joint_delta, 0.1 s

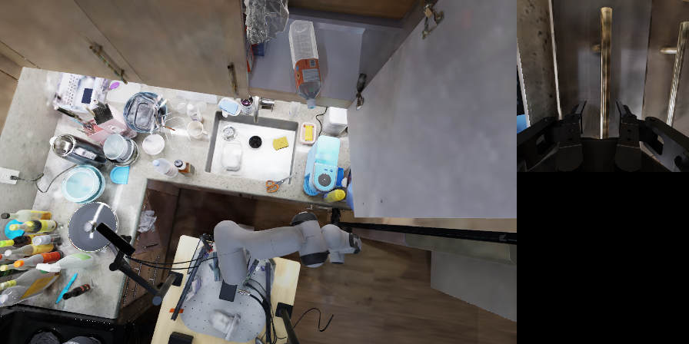R joints -65 73 -14 -91 102 106 -114, 309 -531 -75, 90 6 -43, -43 -3 -90, 34. Camera 162 -82 1532, 17 4 -99, 21 -98 0

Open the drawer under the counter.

R503510499513501506507499
